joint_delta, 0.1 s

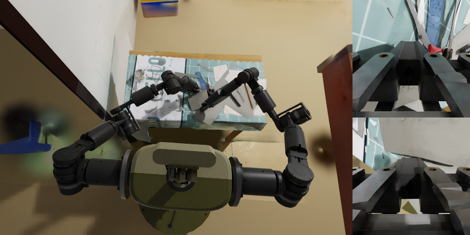R joints -37 73 40 -67 75 91 12, 409 -121 28, -18 45 -87, 36 -80 -48, 0. L joints -132 -111 147 -57 -30 66 -83, 521 -79 31, 19 -48 -86, 36 -78 52, 0. Camera -34 23 1257, 30 1 -96, 6 -100 1

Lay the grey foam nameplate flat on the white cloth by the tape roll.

R496489502470500487506501 L475506496518451497511500
